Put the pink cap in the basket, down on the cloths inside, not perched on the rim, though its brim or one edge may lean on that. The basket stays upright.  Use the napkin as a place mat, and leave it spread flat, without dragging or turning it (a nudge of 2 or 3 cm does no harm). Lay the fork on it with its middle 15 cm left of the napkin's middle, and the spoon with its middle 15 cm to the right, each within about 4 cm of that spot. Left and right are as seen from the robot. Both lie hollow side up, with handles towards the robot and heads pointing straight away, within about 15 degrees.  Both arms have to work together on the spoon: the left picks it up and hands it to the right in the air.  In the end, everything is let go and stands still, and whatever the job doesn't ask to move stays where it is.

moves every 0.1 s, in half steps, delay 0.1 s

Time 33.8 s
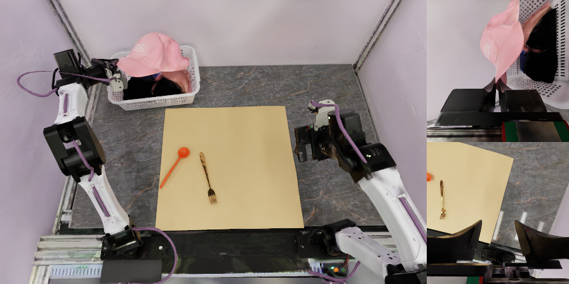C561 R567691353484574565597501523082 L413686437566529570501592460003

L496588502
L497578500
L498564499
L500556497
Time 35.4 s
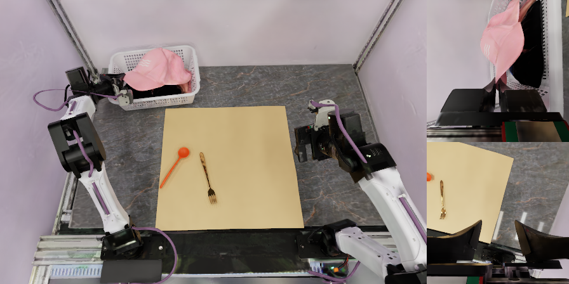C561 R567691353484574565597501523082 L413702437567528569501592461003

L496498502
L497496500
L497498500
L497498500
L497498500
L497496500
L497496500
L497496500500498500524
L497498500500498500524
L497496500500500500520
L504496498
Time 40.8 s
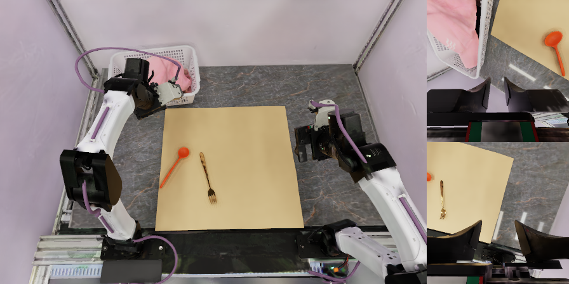C561 R567691353484574565597501523082 L441697391506591542545535418032

L565600379430418509500
L564600377431422511500
L557594390439428511500
L553590402444434510500
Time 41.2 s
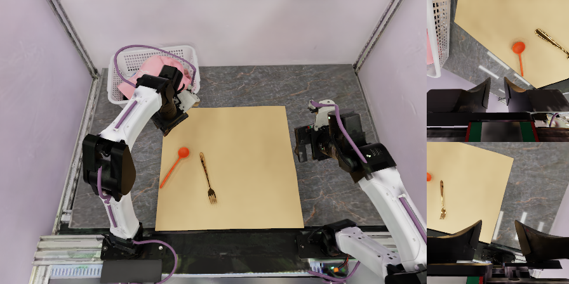C561 R567691353484574565597501523082 L454710376497599515569513429032

L539586419451442511500
L532582431457450510500
L516572449467464507500
L506564462474474508500
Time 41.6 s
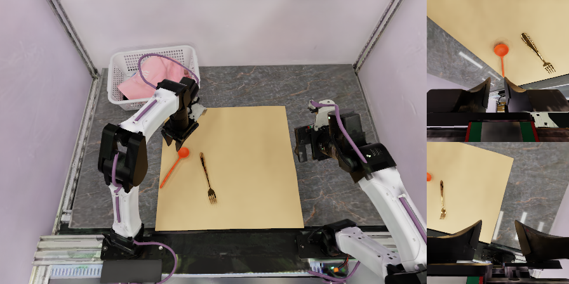C561 R567691353484574565597501523082 L460720369494600498583504444032

L497548470480484507500
L492540471481490508500
L489538471482492507500
L489536471482494507500
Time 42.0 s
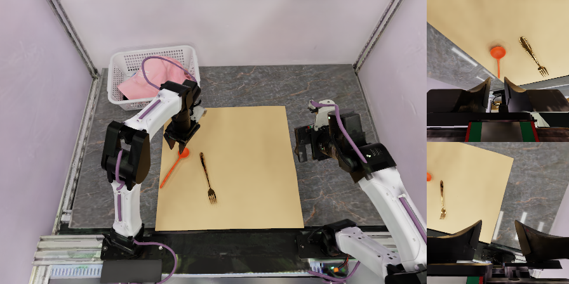C561 R567691353484574565597501523082 L461721368494600497586503448032

L489536471481496508500
L487536470481496508500
L488532473482496507500
L490522480488498506500
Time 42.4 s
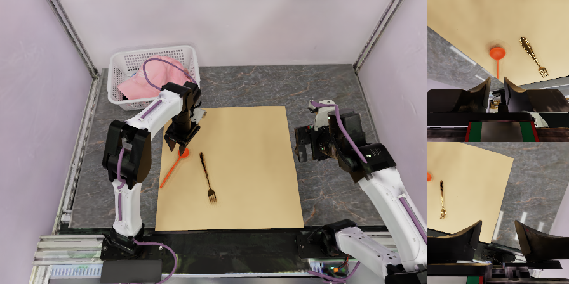C561 R567691353484574565597501523082 L461725366493599491586502449032

L494506491493498502500
L495496496
L497494498
L498496499
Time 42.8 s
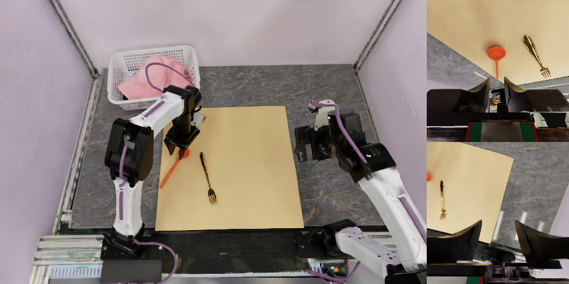C561 R567691353484574565597501523082 L460727365492599489587502450032

L500496500
L500496503
L500496503
L502498504
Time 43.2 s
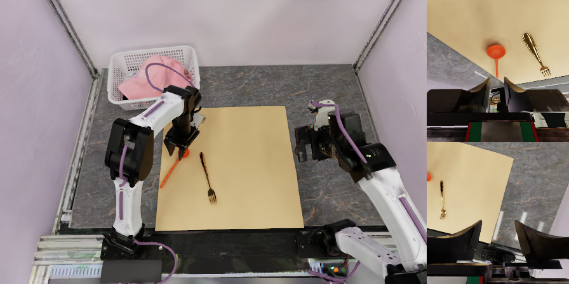C561 R567691353484574565597501523082 L460727364491599488587501450032

L502498504
L502498504
L501498506
L501498506
L502498504
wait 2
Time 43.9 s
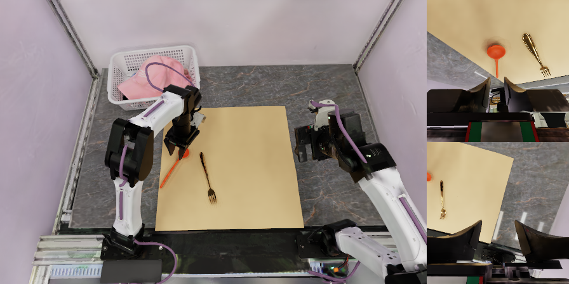C561 R567691353484574565597501523082 L460726364492599488587501450032

hold
L497512500
L497524500
L497540498
L494554495
L493564492
L495568496
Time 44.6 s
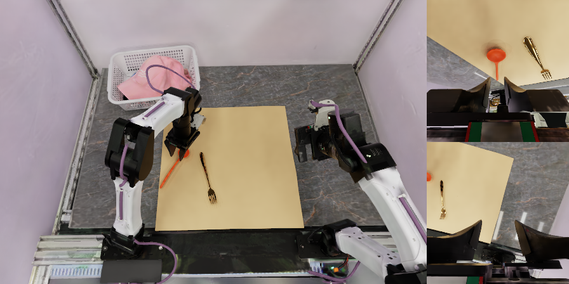C561 R567691353484574565597501523082 L460731364492599489587501450032

L496560499
L496550499
L496534499
L496522499
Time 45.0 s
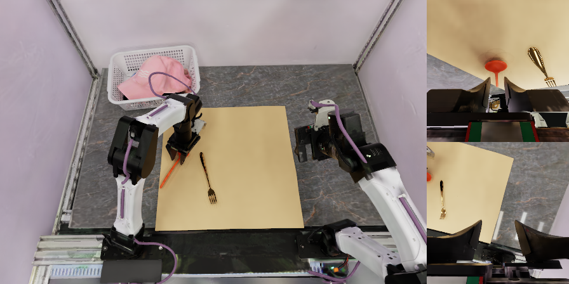C561 R567691353484574565597501523082 L460737365492599489587501450032

L495516496
L493514492
L493514492
L492514491
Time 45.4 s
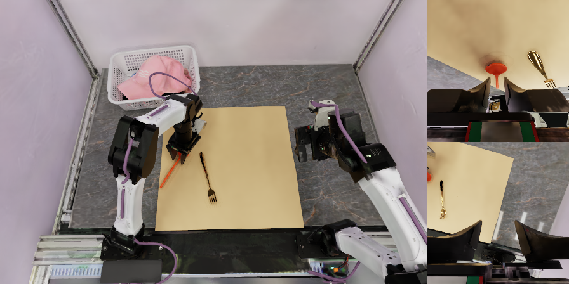C561 R567691353484574565597501523082 L461737365492599490587502450032

L493512492
L494508495
L498504499
hold
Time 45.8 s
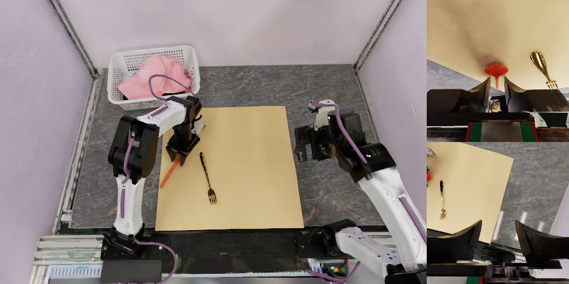C561 R567691353484574565597501523082 L460739364492599489587501450032

hold
hold
L498500499500502500468
L498500499500502500468
